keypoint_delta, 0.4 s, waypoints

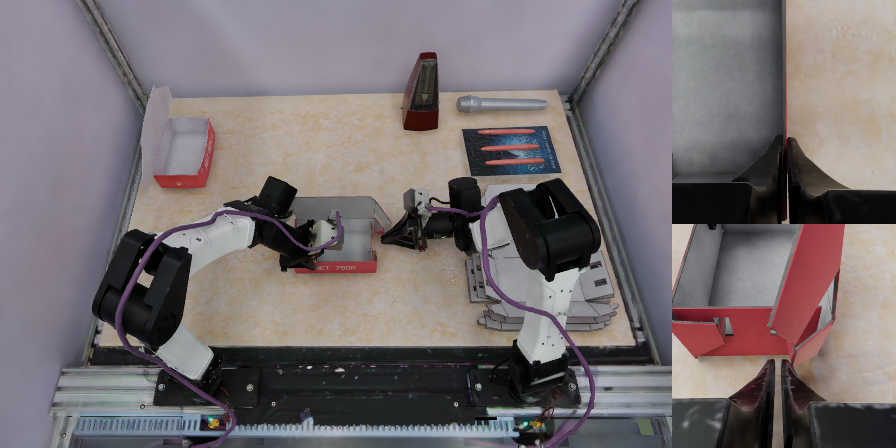R 80 934 483, -98 19 3, 3 -1 100, 4. L -81 917 414, 64 77 -2, -1 -2 -100, 2. Camera 969, -3 87 49, 100 4 0

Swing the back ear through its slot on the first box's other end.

R501503503500499495500499504 L500500500500500505500500496
